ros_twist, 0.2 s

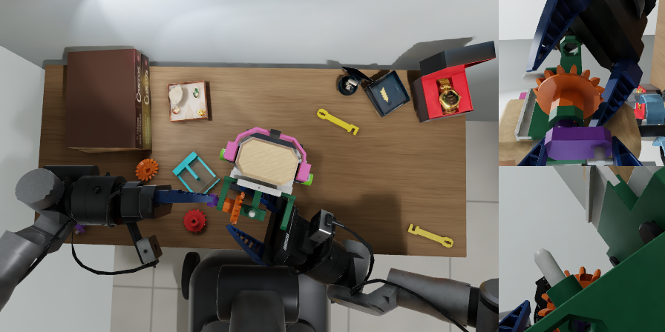R 254 43 255, 49 77 41, 81 -22 -54, 77. L 272 101 249, 0 -100 1, 1 -1 -100, 41. Camera 292 5 858, 6 4 -100, 1 -100 -4

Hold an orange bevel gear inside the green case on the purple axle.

right_twist: {linear: {x: 0.000, y: 0.000, z: 0.000}, angular: {x: 0.00, y: 0.00, z: 0.00}}
right_gripper: {position: 0.078}
left_twist: {linear: {x: -0.006, y: -0.011, z: 0.003}, angular: {x: 0.00, y: 0.00, z: 0.00}}
left_gripper: {position: 0.028}
